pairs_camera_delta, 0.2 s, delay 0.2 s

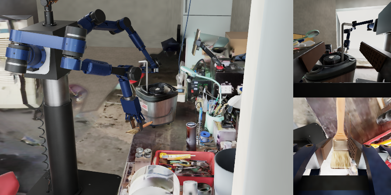R -47 150 1837, 21 82 53, 83 14 -54, 38. L 6 -168 2252, -3 12 -99, -100 -1 2, 74. Camera 969, 0 -93 -37

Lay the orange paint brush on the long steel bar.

R: position x=-12 y=-38 z=-27 rotation rx=-3.1 ry=+2.7 rz=-2.3 grip=-14 | L: position x=+0 y=+0 z=+0 grip=+1
